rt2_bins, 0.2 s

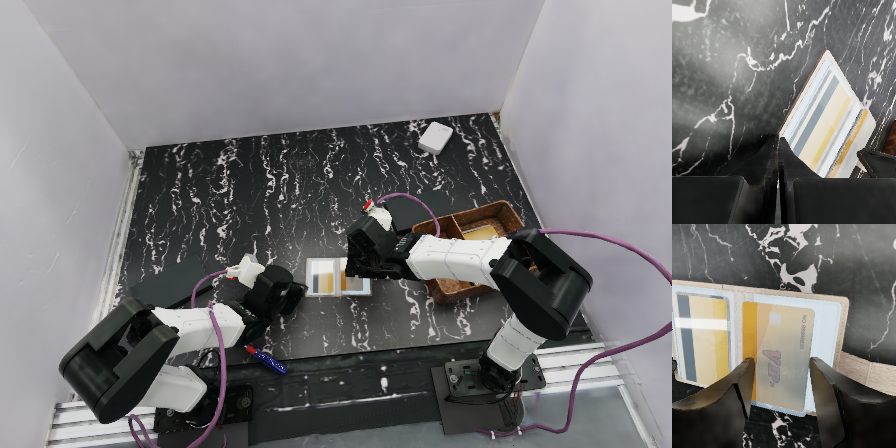R 269 -48 37, 53 25 -81, -1 -95 -30, 43. L 244 91 16, 70 -26 -67, 44 -58 69, 0. Camera -143 26 891, 54 -4 -84, -10 -99 -2

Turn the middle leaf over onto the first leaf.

0 129 129 132 128 128 128 131 128 128 128 128 128 128 255
